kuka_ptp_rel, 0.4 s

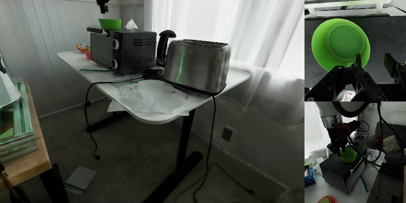R joints 12 7 18 -107 -12 109 36, 515 249 293, -1 -16 -99, 1 99 -16, 42. Camera 114 -646 258, 57 66 -48, 77 -64 3

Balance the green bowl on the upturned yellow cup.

PTP_REL {A1 -0.33, A2 1.00, A3 -0.35, A4 -3.73, A5 -0.65, A6 4.55, A7 0.39}
GRIP(34.2)
